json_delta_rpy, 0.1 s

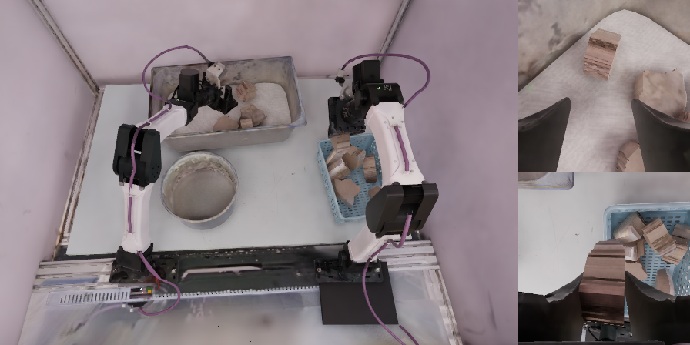R 356 -268 232, 42 16 -89, 14 -98 -11, 41. L 589 73 117, 65 -66 -38, -69 -72 8, 73. Camera -158 -29 966, 46 -1 -89, -1 -100 1

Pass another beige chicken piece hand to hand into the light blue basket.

{"right": {"position": {"x": -8.3, "y": -8.8, "z": -0.4}, "rotation": {"roll": -2.3, "pitch": -0.6, "yaw": 0.2}, "grip": 0.36}}
